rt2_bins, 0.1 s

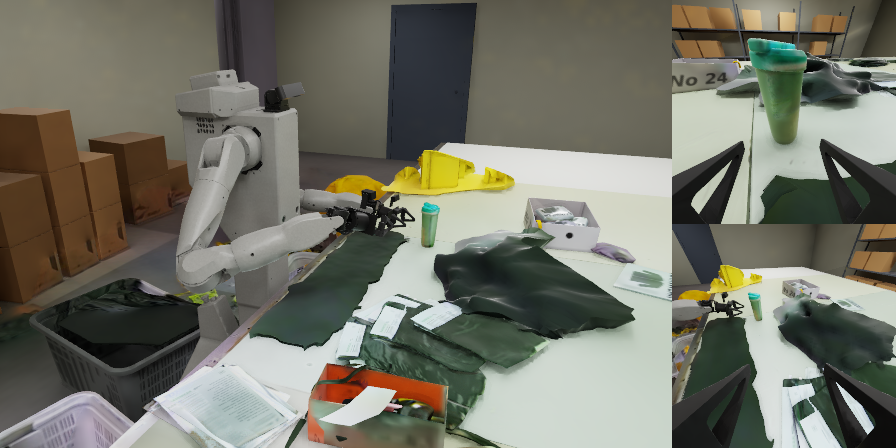R 522 -128 309, 40 86 -30, 91 -42 1, 89. L 486 515 92, 95 -25 -16, -26 -97 -1, 89. Camera 928 -1651 881, -32 88 -34, 94 34 0

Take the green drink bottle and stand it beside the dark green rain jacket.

0 128 128 128 128 128 128 0 125 129 130 128 128 128 0
